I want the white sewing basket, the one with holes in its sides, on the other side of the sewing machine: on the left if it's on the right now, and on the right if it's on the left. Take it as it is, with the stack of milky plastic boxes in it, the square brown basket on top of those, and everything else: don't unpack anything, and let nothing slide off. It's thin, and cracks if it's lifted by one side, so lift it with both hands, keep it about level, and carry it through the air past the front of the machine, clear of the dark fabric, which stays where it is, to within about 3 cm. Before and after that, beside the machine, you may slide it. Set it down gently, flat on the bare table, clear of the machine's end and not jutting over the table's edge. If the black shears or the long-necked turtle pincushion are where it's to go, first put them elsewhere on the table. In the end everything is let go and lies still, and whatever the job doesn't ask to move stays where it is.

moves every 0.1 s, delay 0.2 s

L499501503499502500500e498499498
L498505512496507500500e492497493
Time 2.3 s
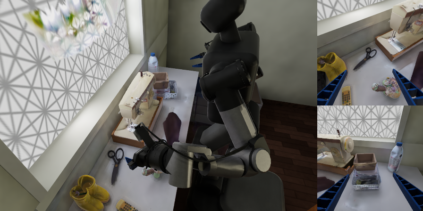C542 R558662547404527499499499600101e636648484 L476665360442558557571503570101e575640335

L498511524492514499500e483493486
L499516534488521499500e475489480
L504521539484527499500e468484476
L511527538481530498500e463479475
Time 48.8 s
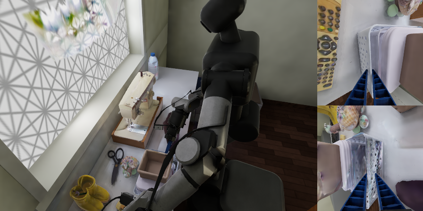C542 R509714387465567434518574565017e581658477 L494712331511581557521442579009e527618322

L499502501
L499501501
L499501502e503499498
L499501502
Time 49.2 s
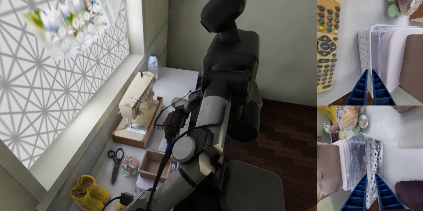C542 R509714387465567434518573565017e581658477 L494713331511581557521442579009e526618322

L499501502
L499501502
L499501501
R499500499
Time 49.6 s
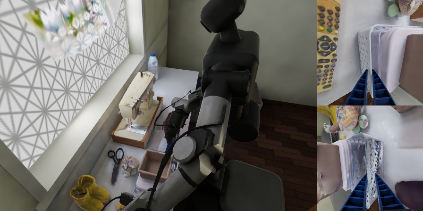C542 R509714387465567434518574565017e581658477 L494713331510581557521442579009e526618322

R499501499
R500502500 L500501502
R500503500 L500501502
R500502500500500500514 L500501502500500500514
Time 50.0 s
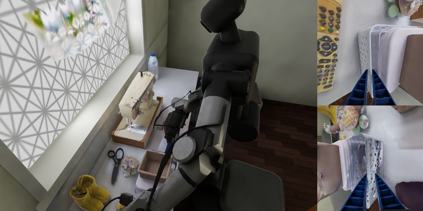C542 R509714387465567434518574565017e581658477 L494713331510582557521442579009e526618322

R501502500500500500514 L500500502500500500512e501496498
R501502501500500500512 L501500503500500500510
R503504503
R503505503
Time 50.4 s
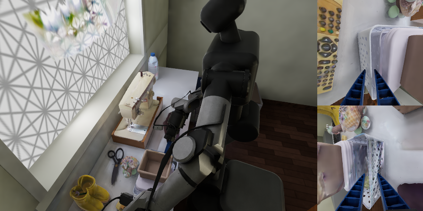C542 R508713386464565433517575564029e581658477 L494713331509582556521443579019e526617322

R503504502
R502503501
R503500505 L499497498
R503497508 L499495494
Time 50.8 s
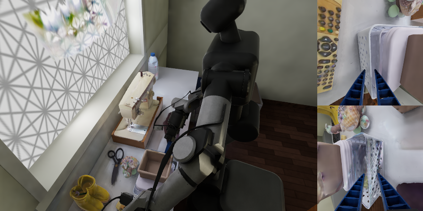C542 R509714387464566434517574565030e581658478 L494713332510582557521443579020e526617322

R504491512e511502505 L497488489
R504485515e513503506 L496482486
R503479519 L494475483
R503476520 L495472482
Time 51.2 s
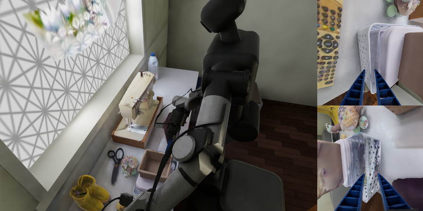C542 R511711391465566434517574565030e584659480 L494709328511581557521442579020e526615321

R501468516 L496466484
R501462513 L497461488
R499463508e503501495 L498463492
R498468505e502501490 L500469493
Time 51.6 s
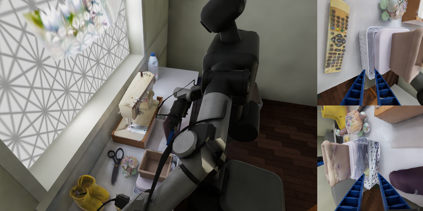C542 R512699398465567434518574565030e587659484 L492695323510581557521442579020e526607319

R498481501 L501484496
R497493501 L500495497e496491501
R499499501 Le496496501
L499500498
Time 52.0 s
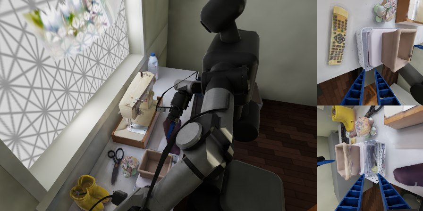C542 R512691399465566434517574565030e587659483 L492688322510581558521442578020e527599317

hold
hold
hold
hold
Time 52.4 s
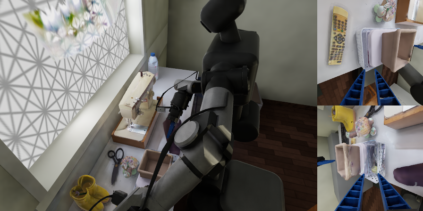C542 R512691399465566434517574565030e587659483 L492687322510582557521442579020e526599317

hold
hold
hold
hold
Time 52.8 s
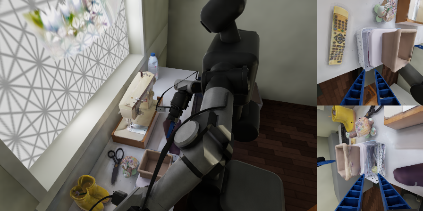C542 R512691399465566434517574565030e587659483 L492688322510582557521443579020e526598317

hold
hold
hold
hold
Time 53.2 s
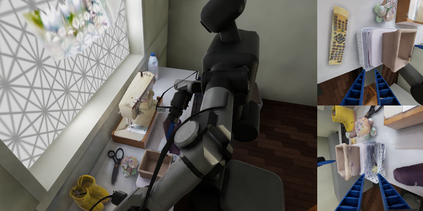C542 R512691399465566434517574565030e587659483 L492688322510582557521443579020e526598317

hold
hold
hold
hold
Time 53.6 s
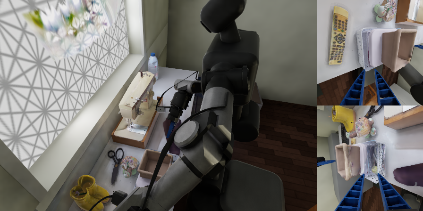C542 R512691399465566434517574565030e587659483 L492688322510582557521443579020e526598317

done
